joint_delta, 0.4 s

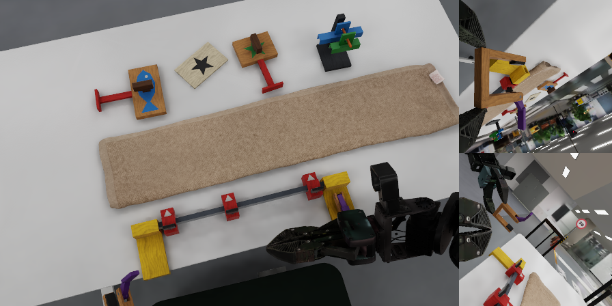R joints -15 -68 67 -112 -72 -7 40, 238 -43 132, 10 99 -10, 73 -14 -67, 0. L joints 65 57 -32 -124 80 -53 -15, 162 225 91, 90 -29 -33, 13 -56 82, 81. Camera 170 50 856, 33 -8 -94, -23 -97 0

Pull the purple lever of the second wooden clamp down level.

R387596495504633615468500 L411447472602688636241459
